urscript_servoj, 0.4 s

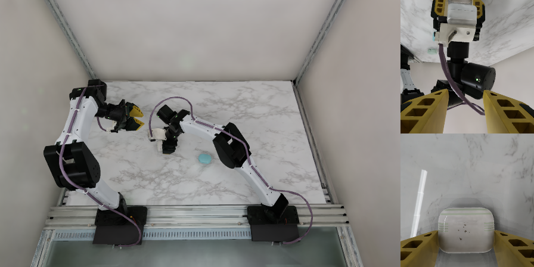R joints 50 144 120 -48 -20 -47, 321 159 20, -6 46 -89, 99 15 2, 59. L joints 9 95 86 -75 48 -98, 327 219 227, 16 -74 -66, 98 21 -1, 39. Camera -167 -6 951, 51 -1 -86, -1 -100 1
servoj([0.8787, 2.5075, 2.1004, -0.8292, -0.3446, -0.8261]) # right
rq_move(96) # right
servoj([0.1496, 1.6551, 1.4923, -1.3036, 0.8378, -1.7090]) # left
rq_move(149) # left

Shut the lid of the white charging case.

servoj([0.8775, 2.5073, 2.1052, -0.8380, -0.3432, -0.8286]) # right
rq_move(109) # right
servoj([0.1496, 1.6551, 1.4923, -1.3036, 0.8399, -1.7090]) # left
rq_move(147) # left
